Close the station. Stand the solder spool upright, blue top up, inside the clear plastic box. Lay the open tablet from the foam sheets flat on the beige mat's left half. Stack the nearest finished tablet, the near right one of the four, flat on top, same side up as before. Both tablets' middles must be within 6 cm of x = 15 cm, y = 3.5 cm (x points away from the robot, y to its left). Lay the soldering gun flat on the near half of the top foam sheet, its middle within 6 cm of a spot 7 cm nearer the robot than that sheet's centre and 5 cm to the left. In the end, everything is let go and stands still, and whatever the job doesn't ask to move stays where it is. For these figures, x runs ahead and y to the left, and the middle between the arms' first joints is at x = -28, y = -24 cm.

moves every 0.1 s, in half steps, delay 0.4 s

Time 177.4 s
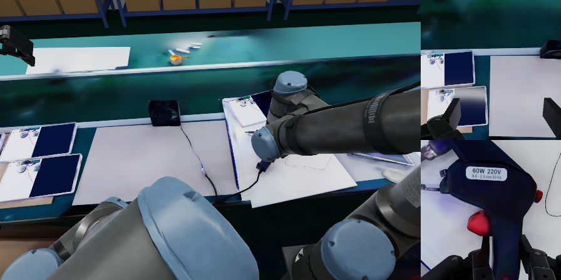C549 R551672379500600500584500446034 L395572367494587550599502510087

R500502500500500500520
R500502500500500500520
R500500500500500500513
hold
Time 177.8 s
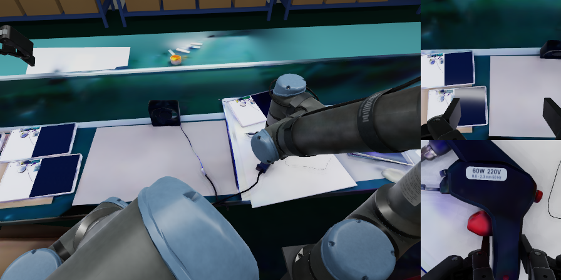C549 R551674379500600500584500446034 L395572367494587550599502510087

hold
hold
hold
hold
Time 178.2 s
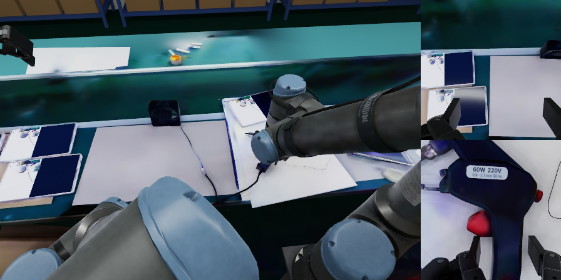C549 R551674379500600500584500446053 L395572367494587550599502510087

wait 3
R500494500500500500512
R500488500500500500512
R500476502502500500523
R498470502502500500512
R498474502502500500510
R498474500500500500512
R500472500500500500511
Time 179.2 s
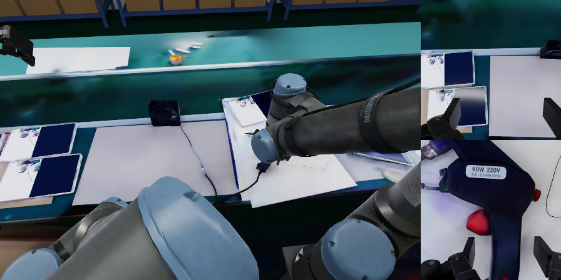C549 R551673379500600500584500446065 L395572367494587550599502510087

R500472502500500500512
R498474502
R500472500
R498474500
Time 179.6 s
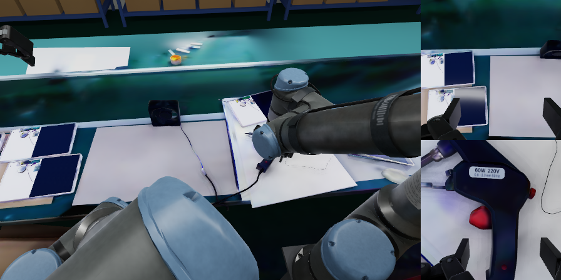C549 R551669379500600500584500446080 L395572367494587550599502510087

R500484500
R498496502
hold
hold
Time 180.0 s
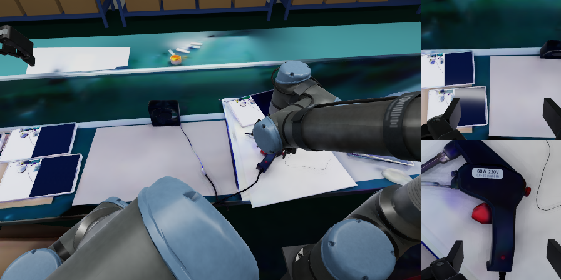C549 R551664379501600500584500446087 L395572367494587550599502510087

hold
R500498504
R496494514500494502500
R494490532498488502500
R493488547498482502500
R493484564496478504500
R493484578495474506500
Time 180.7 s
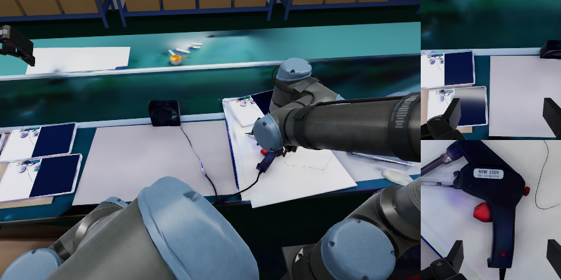C549 R551662380500600501585500447087 L395572367494587550599502510087

R495482592495470506500
R500486603497468506500
R507488614497464508500
R514492620497462510500
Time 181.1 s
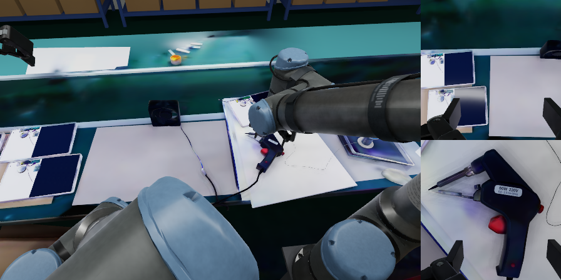C549 R549660389499600499590501457087 L395572367494587550599502510087

R524498624497460510500
R532502624499460510500
R540508625501462512500
R546512622503462512500
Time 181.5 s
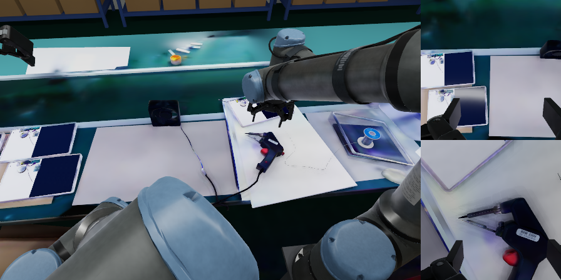C549 R549657408495600496597504476087 L395572367494587550599502510087

R553518615503464512500
R556520605503464510500
R558522593503468510500
R557524583503472508500
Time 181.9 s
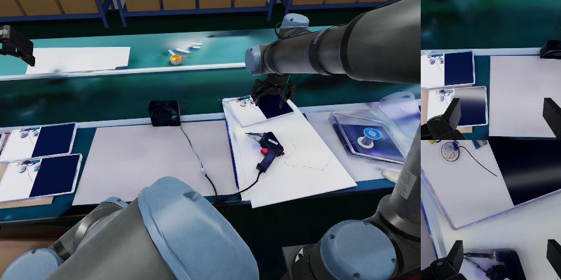C549 R555657430489599494599511501087 L395572367494587550599502510087

R553524568503476508500
R546520556503480506500
R536516540503484506500
R521510525502492502500
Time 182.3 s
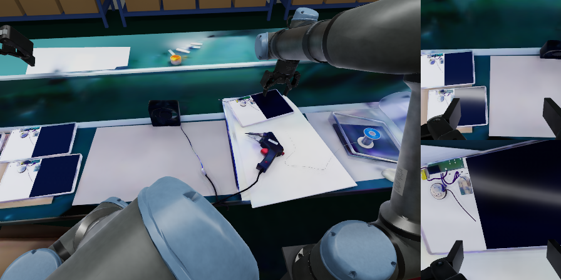C549 R565660449484598493596517522087 L395572367494587550599502510087

R509506509
hold
hold
hold
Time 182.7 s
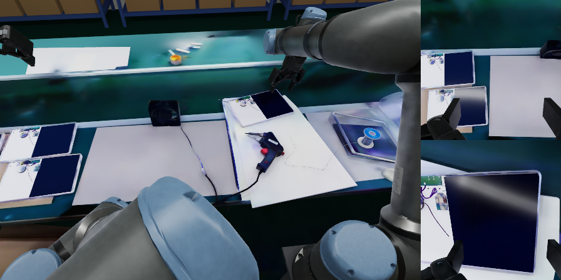C549 R573663459481598493592520534087 L395572367494587550599502510087

hold
L501500506
L502498520498500496500
L505496545497498490500
L510494572496498485500
L519500599494498481500
L534508625490498481500
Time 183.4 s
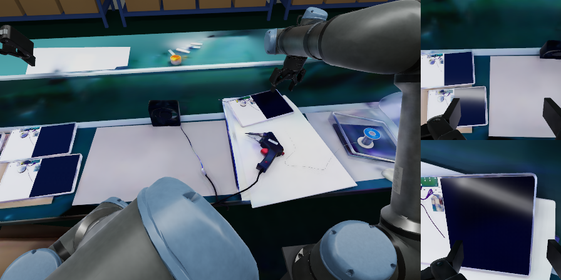C549 R574664460481598493592520534087 L395572367494587550600501510087

L551520649487496476500
L579538672484496478500
L607558687482494478500
L647584696480494480500
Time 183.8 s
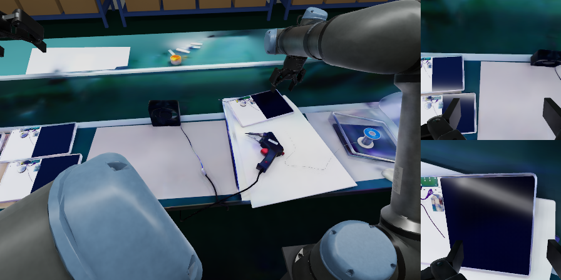C549 R574664460481598493592520534087 L397572381501588547599492511087

L683606692478494479500
L721632680476494483500
L652592612485496490500
L672606596485494494500
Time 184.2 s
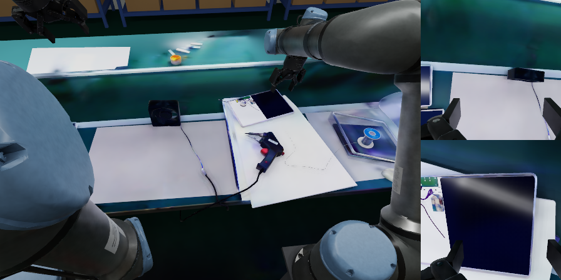C549 R574664460481598493592520534087 L413579411513592538597480515087

L704628586483494494500
L689616574482496496500
L690624548484496496500
L710638530486494498500
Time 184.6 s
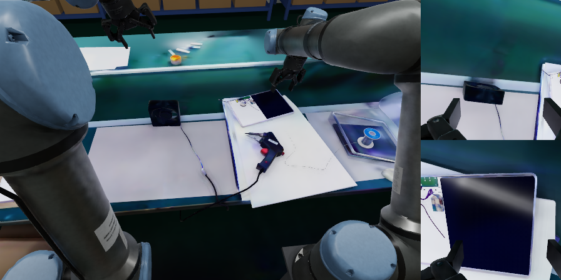C549 R574664460481598493592520534087 L445598439520594527594473521087

L690626526488496499500
L677622504488496501500
L679626488488496503500
L733664472486494502500
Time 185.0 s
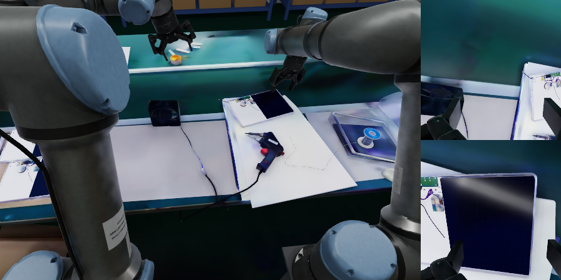C549 R574664460481598493592520534087 L479620451522596519593473527087

L687640463490496503500
L639606464492496501500
L583566475
L536530488
